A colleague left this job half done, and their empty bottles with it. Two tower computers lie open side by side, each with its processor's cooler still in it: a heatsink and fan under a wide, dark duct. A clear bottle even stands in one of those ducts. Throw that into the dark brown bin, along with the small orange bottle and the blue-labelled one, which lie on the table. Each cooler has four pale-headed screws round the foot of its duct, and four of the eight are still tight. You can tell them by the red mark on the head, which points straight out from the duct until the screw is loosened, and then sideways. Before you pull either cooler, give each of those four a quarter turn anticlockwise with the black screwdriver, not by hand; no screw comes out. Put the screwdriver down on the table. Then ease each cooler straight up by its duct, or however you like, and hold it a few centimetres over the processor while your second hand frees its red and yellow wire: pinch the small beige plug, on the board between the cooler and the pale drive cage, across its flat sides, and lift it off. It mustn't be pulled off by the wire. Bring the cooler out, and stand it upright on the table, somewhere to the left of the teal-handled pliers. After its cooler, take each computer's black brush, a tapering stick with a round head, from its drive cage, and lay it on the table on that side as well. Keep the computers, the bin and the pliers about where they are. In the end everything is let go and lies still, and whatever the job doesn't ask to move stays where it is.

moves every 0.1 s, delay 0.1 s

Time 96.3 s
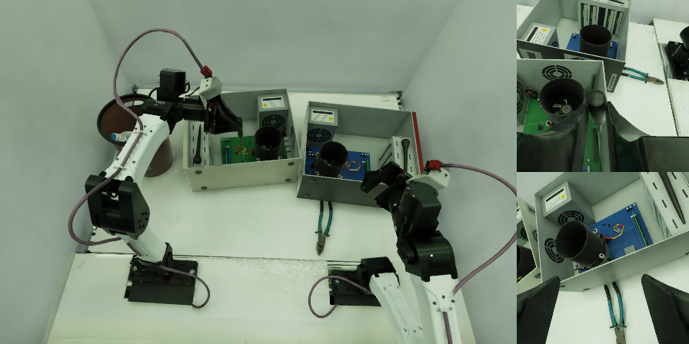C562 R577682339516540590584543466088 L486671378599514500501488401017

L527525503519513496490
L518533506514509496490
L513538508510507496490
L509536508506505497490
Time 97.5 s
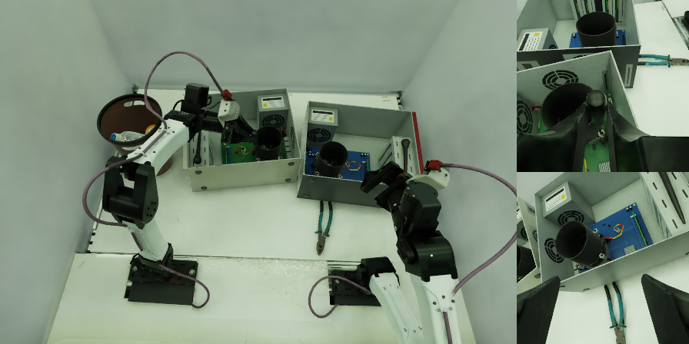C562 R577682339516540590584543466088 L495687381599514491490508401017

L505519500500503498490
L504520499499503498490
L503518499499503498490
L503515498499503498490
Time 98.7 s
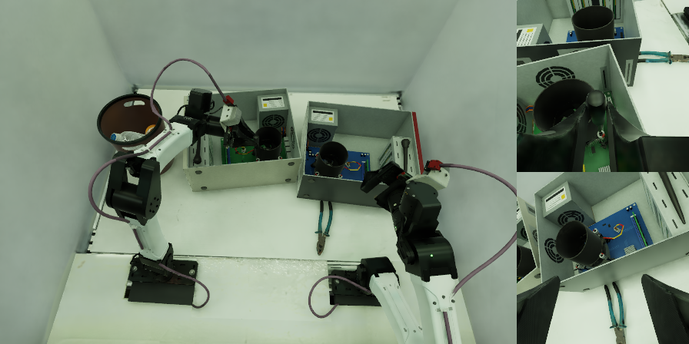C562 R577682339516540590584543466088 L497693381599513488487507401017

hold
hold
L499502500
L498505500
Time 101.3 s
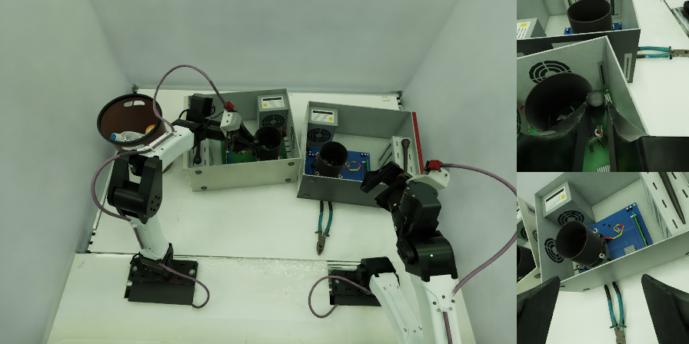C562 R577682339516540590584543466088 L496698380598513487486508401017

L500507501499499501490
L500506500
L499504500
L499504500
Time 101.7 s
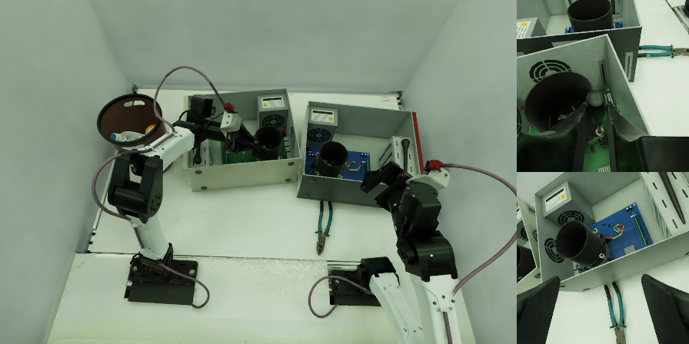C562 R577682339516540590584543466088 L497699380598513488486509401017

L499503500
L499503500
L499503500
L499503500
L499503500
L500503500
L500503500
L500503500
L499503500
L499503500
L500502500
L500502500
L500502499
L499502500
L499502500
L500505500497496500490
L502507500496492500490
L501508499495484500490
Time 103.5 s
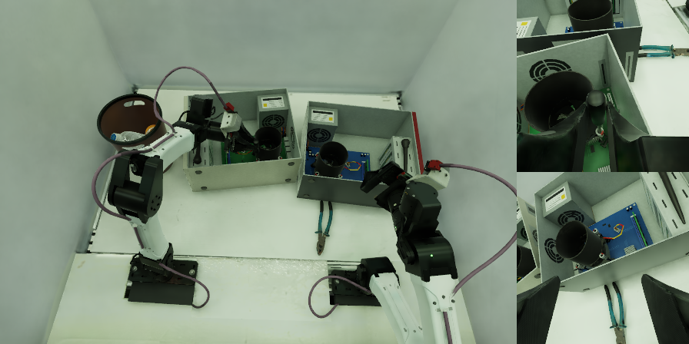C562 R577682339516540590584543466088 L496699380599512488487509401017

L500507502495478500490
L501506503493472500490
L501506506491470500490
L500506507490469499490
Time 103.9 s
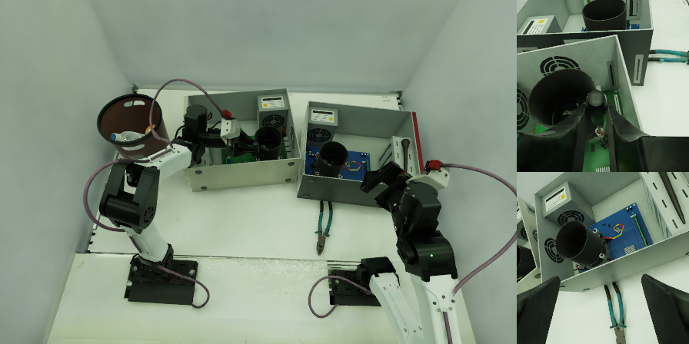C562 R577682339516540590584543466088 L496699379599510505504512401017

L499506507490469498490
L499506506490469498490
L498506506491469498490
L498507505492469498490
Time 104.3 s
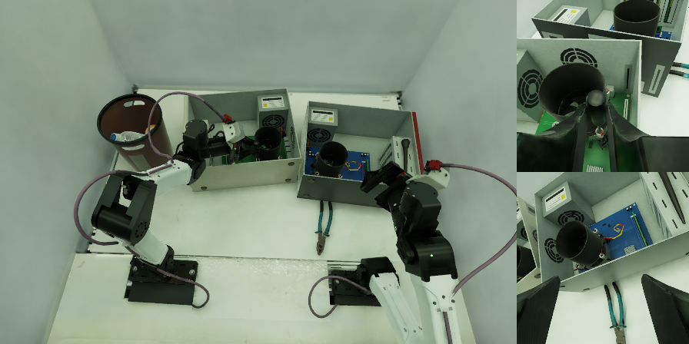C562 R577682339516540590584543466088 L497699380594509532531508405017

L497507505493469498490
L496507504493469498490
L496508504493470498490
L495509503493470498490
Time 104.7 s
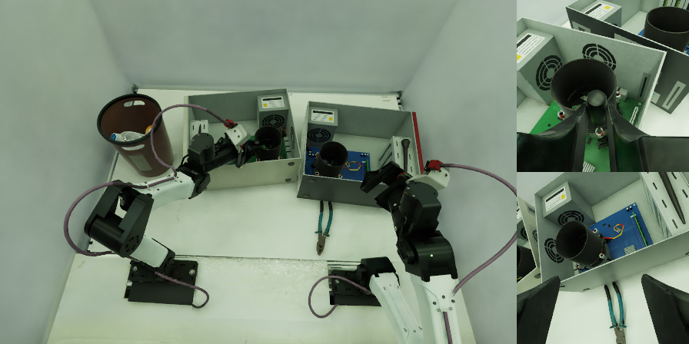C562 R577682339516540590584543466088 L497699381582508557557505418017

L495509503494470498490
L494509502494470498490
L493509502494470498490
L492509501494470497490
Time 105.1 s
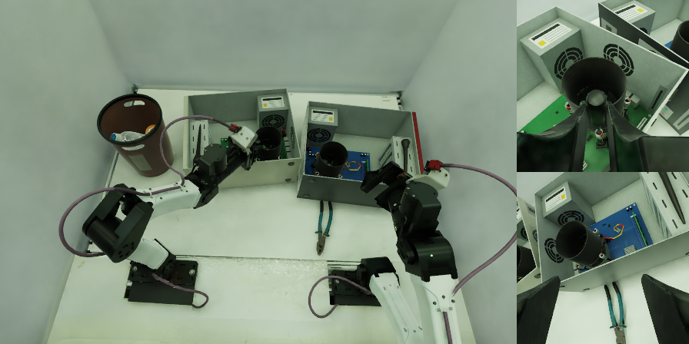C562 R577682339516540590584543466088 L497699382563508577577503436017

L491509502494470497490
L492509502495470497490
L493508503495470498490
L493508502495470499490
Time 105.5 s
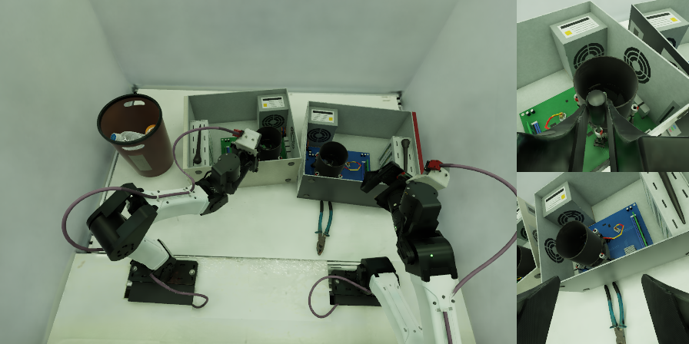C562 R577682339516540590584543466088 L496699382540508591591499460017

L494508502495471499490
L494508502495475499490
L494508501496479499490
L495508500497486500490
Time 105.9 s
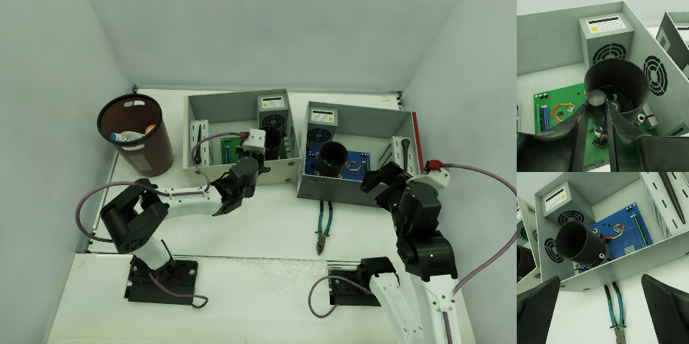C562 R577682339516540590584543466088 L495699382516509598599496485017

L496507499497492501490
L498507499497496502490
L499507499497498503490
L500500500499499502490
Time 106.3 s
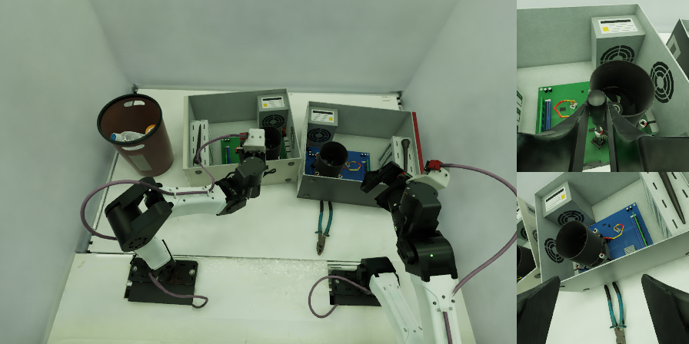C562 R577682339516540590584543466088 L494699382507509599600493493017

L501492500500499501490
L501484500
L500476499
L498459496
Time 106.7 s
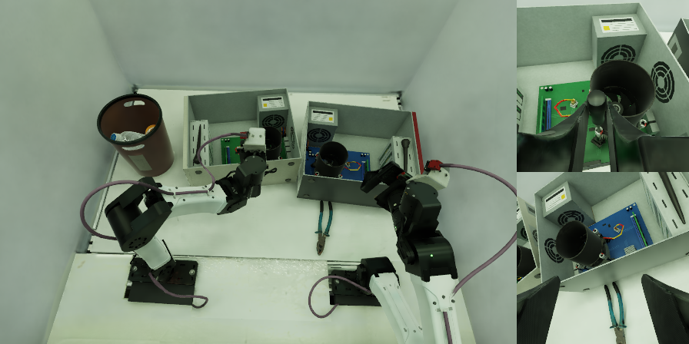C562 R577682339516540590584543466088 L495699383507511599600494494017

L495442493
L492423492503499499490
L492429494505499496490
L493422495506499494490
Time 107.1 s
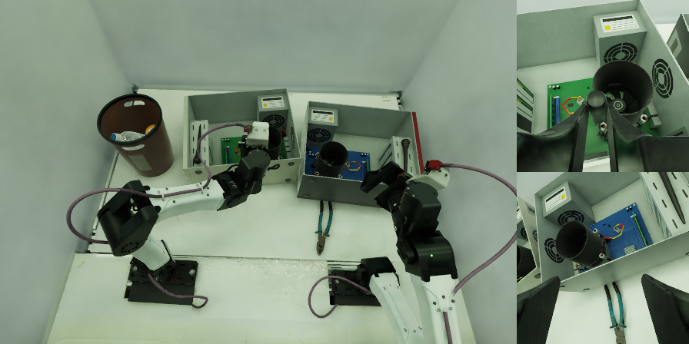C562 R577682339516540590584543466088 L494692381507516599600500493017

L494441496506499494490
L496452498506499494490
L497458499507499492490
L497461499507499492490
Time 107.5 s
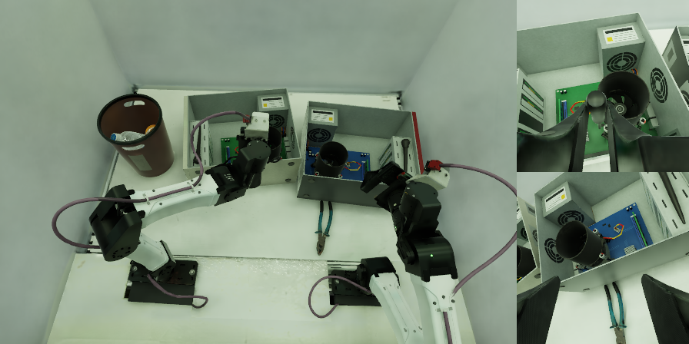C562 R577682339516540590584543466088 L493685380506517598600502493017

L498458500508499490490
L499456501509499489490
L500458501509499489490
L500467501508499491490
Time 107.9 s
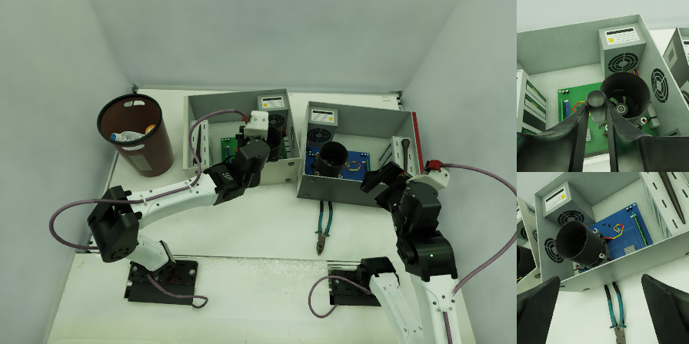C562 R577682339516540590584543466088 L493681380506516599600501494017

L502482501505500494490
L503495502502500498490
L503502502
L502504501
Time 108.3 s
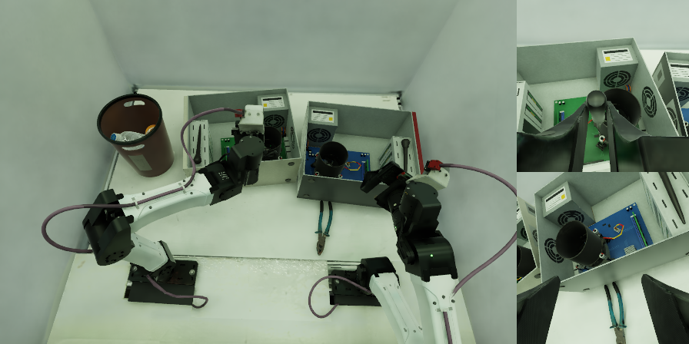C562 R577682339516540590584543466088 L492674380506510599600494495017

L502504501
L502505501
L502505501
L502505501
L502505501
L502504501
